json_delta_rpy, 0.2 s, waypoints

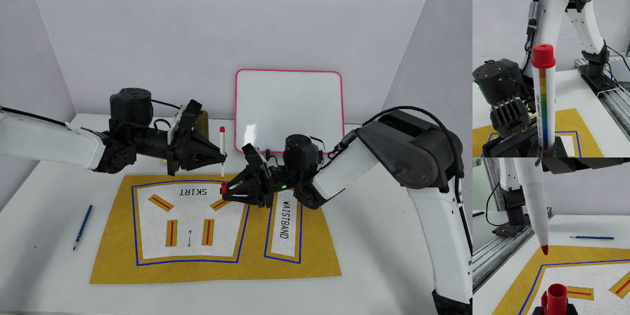R 282 -7 124, -30 95 -3, 95 29 -10, 14. L 278 14 236, -21 -97 -8, -98 22 -5, 9. Camera -178 16 620, 76 -6 -65, -5 -100 4

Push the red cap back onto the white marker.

{"right": {"position": {"x": -0.3, "y": 3.7, "z": 12.1}, "rotation": {"roll": 1.7, "pitch": -2.5, "yaw": 0.5}, "grip": 0.00}, "left": {"position": {"x": -0.3, "y": -0.3, "z": 0.5}, "rotation": {"roll": 0.1, "pitch": 0.3, "yaw": -0.1}, "grip": 0.00}}
